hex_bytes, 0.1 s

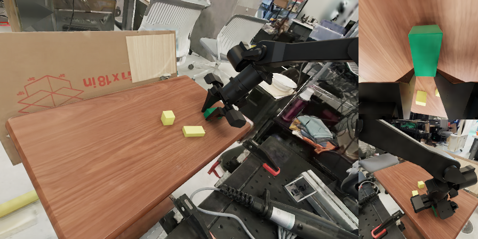R 191 344 455, -39 92 1, 40 18 -90, 25. Camera 367, 19 64 74, 96 -28 0

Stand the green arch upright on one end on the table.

7E38007C4800800800FFF
